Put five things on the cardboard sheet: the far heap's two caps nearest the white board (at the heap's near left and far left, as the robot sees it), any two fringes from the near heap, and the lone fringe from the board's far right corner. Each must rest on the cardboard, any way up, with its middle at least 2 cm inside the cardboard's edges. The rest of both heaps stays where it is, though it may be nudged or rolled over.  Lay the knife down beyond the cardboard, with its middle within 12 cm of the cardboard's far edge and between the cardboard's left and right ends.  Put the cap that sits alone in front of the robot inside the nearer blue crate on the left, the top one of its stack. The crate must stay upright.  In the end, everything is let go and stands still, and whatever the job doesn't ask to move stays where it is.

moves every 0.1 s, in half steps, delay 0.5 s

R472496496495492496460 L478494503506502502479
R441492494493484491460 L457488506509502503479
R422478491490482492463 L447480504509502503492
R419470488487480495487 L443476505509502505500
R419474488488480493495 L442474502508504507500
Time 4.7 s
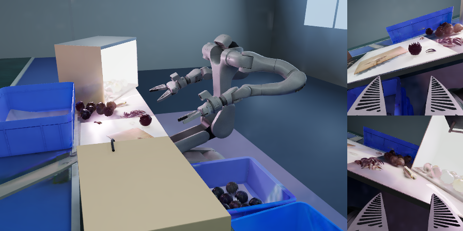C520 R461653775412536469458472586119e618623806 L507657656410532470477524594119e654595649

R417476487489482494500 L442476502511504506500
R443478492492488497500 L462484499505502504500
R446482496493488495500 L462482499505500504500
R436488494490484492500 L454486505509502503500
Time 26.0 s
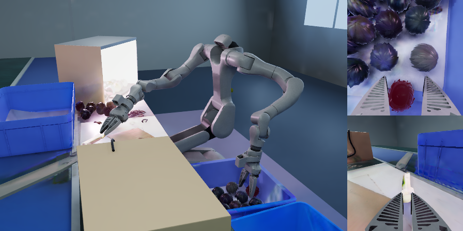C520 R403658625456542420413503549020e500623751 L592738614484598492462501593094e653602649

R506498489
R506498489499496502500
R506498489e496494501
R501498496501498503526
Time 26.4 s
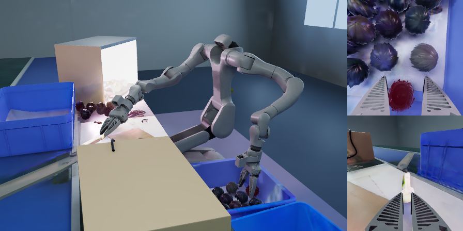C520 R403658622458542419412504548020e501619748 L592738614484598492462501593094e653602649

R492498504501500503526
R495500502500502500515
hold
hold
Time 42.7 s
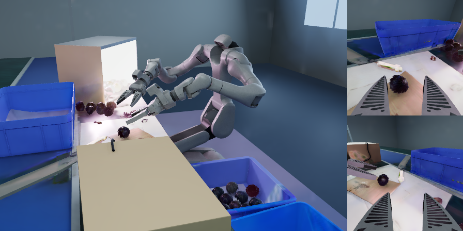C520 R424635673456543421413503550084e491634804 L442637618411546508508498600095e595599618

R493506568497506501500e537510550 L467496552498516499500
R496520575500506500500 L460490558498518499500
R497516554 L470484536497512501500
R500514553500504500500 L473486539498512499500
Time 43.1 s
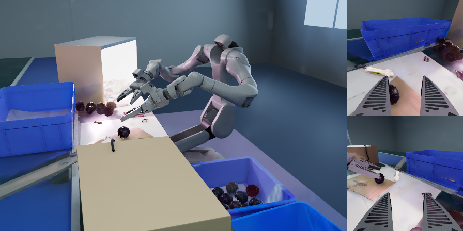C520 R423635685454539420414503551084e496635817 L435638626413548516517498599085e586600617

R498508565498506499500 L472498554499518497500
R501516575501506498500 L468494561500520500500
R503516552 L473486539499512502500
R503518550501504498500e537496534 L476490544497514501500
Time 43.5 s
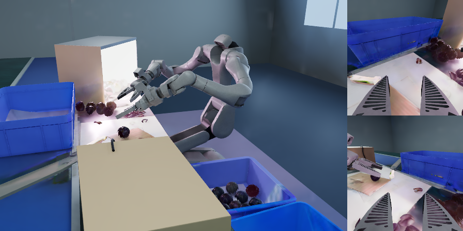C520 R421635696451537421416503554084e502636826 L430639634416549523526499597085e578600617

R500510566500506500500e546494542 L473500556498518499500
R503520573501508498500 L468494565498520499500
R505522551 L476488544499514502500
R508524550501504496500 L476488544499514502500
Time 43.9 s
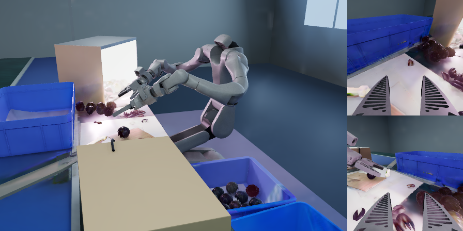C520 R420636710447536423418503557084e509633837 L425639644421551533537499593085e569598618

R502512565501506498500 L473502556498518499500
R506522572501506496500 L467496567498522499500
R508524548 L475490546497516501500
R506524549503504497500 L475488546499514502500
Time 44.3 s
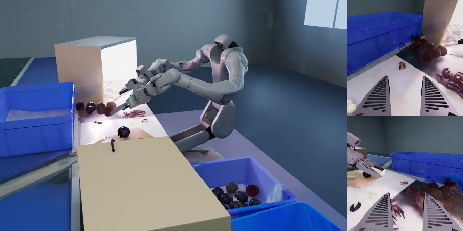C520 R420636722444535425421503561084e517631845 L420641654426553541548499588085e560597620

R497510567502506501500 L475500557499518497500
R502520571501506498500 L473498565499520497500
R504522553501504496500 L474488548499514502500
R501518545501504496500 L479492541499512502500
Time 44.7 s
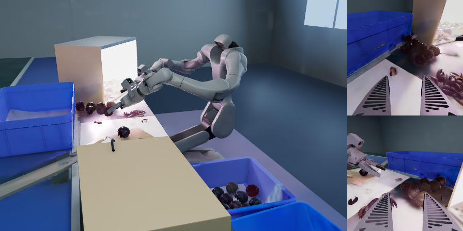C520 R419636733441535427423503564084e525629851 L416643663432555548557499582085e552595622

R499512544501506498500 L484500539498512499500
R500514542e530512500 L485496537498512499500
R500512534 L487494529499510502500
R498510529503504499500 L489496524499508502500
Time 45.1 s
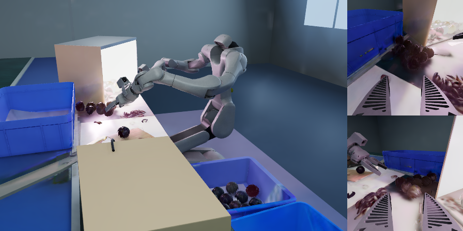C520 R420638745439536429425503566084e534629854 L411643674439557556567498575085e541591627

R497510526 L493500521498506499500
R499506521 L491498518500506500500
R500506517 L495496515
R498508518 L495498513499504502500
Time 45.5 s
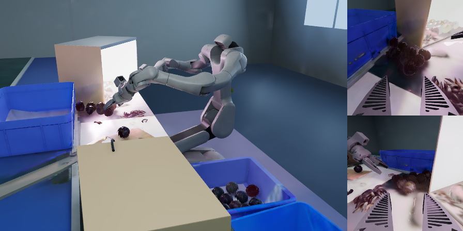C520 R420639753438536431427504568084e540630855 L408643680444558560572498569085e535589632

R498506518 L495500513
R496504518500504500500 L495500513498504499500
R496504516 L498500512
R498502512 L497496509
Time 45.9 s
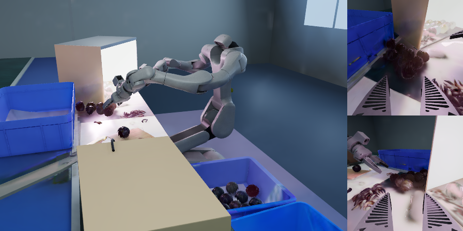C520 R420639756437536432428503569084e542631855 L407644683446558562574498567085e531588635

R497500508 L499500504
R498498506
R498498506
R498498506 L501500504
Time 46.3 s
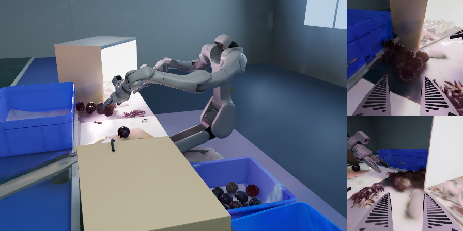C520 R420640758436536432428504569084e543631855 L406644685447558562575498566085e530587636

R499500504
hold
hold
hold
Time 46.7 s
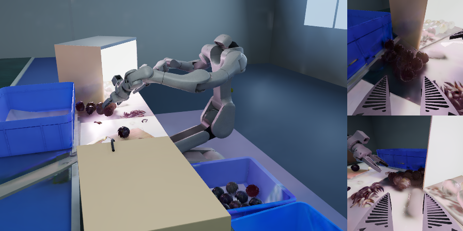C520 R420640759436537432429504570084e544631855 L406644685448558562575498566085e529587636

L492522516500504500500
L482546532500506500500
L484544533
L480544537500504500500
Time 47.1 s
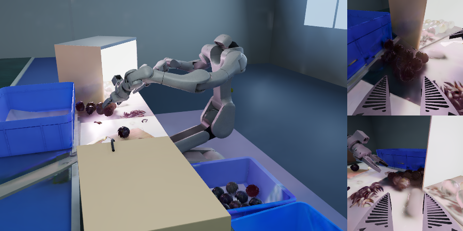C520 R420640760436537433429504570084e544631855 L406644686448558562576498565085e529587637

L473552539
L475542540
L486518521502502501495
L495502507502500501495
L498498499500500500490
